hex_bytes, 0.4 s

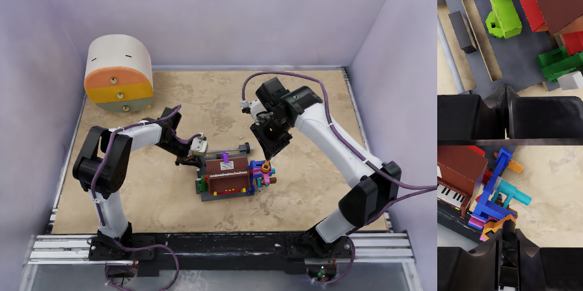R 153 765 399, -20 97 10, 79 10 60, 16. L -62 926 440, 79 58 -19, -22 -3 -98, 0. Camera 966, 0 87 49, 100 0 0

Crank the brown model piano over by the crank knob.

8047FE8058058057F9FFF800800800800800800FFF
